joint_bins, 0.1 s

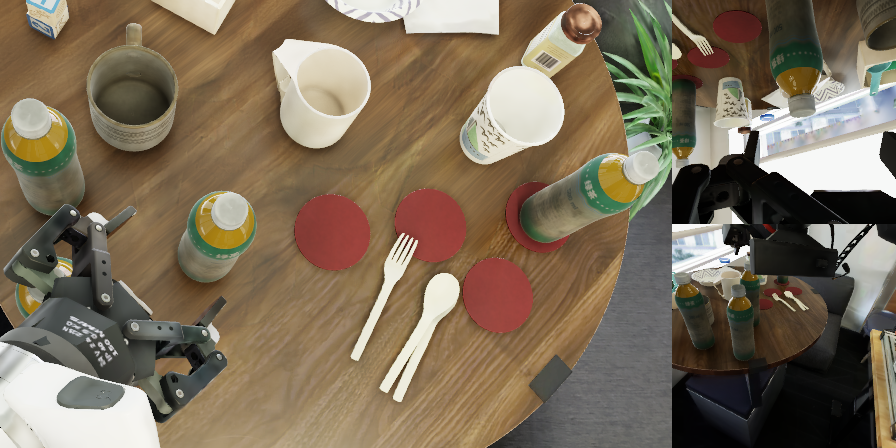R joints 18 -7 15 -125 -59 119 113, 556 174 254, 59 -51 -63, 71 69 11, 88. Camera 446 202 848, 22 -24 -95, -6 -97 24

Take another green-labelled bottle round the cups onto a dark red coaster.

131 129 132 123 120 133 130 255
